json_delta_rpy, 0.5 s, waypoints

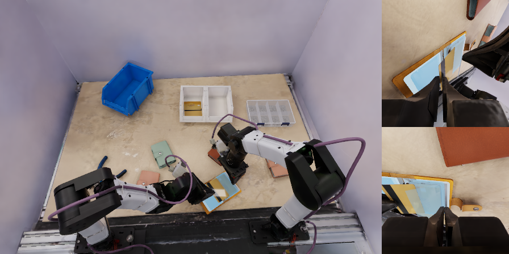R 187 -169 24, -10 13 -99, 49 -85 -17, 0. L 145 -75 26, 40 -65 -65, 33 -56 76, 3. Camera -90 3 864, 54 -2 -84, -5 -100 -1

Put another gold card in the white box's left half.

{"right": {"position": {"x": 0.4, "y": 0.8, "z": -5.0}, "rotation": {"roll": 0.2, "pitch": -0.3, "yaw": 0.5}}, "left": {"position": {"x": 2.9, "y": -6.3, "z": 9.8}, "rotation": {"roll": -2.2, "pitch": -0.7, "yaw": 0.0}, "grip": 0.00}}
